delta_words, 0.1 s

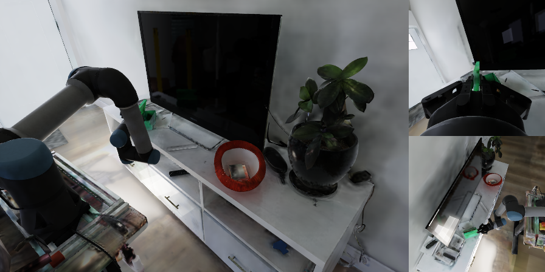R -420 561 1190, 6 0 100, 95 32 -6, 14. Camera 882, -3 53 85, 100 5 0

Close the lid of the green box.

R right 12 down 3 near 1 tipaway 1 tipleft 11 close 14
